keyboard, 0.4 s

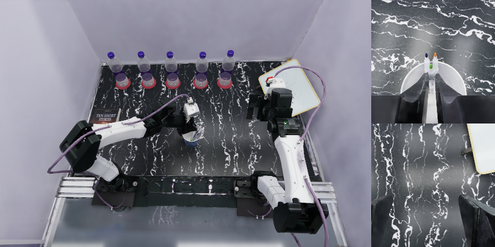R 286 731 474, 3 59 81, 100 0 -4, 90. L 17 819 446, 87 45 18, 24 -6 -97, 9. Camera 958, -3 87 49, 100 3 0

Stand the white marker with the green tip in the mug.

L> z15
